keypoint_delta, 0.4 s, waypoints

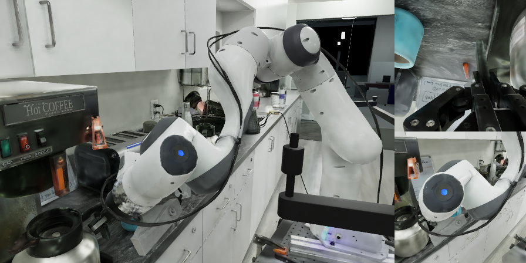R -227 373 573, -57 67 47, -49 18 -85, 14. Camera 492, 0 25 97, 100 0 0

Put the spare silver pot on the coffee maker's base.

R501504502508499511493504485
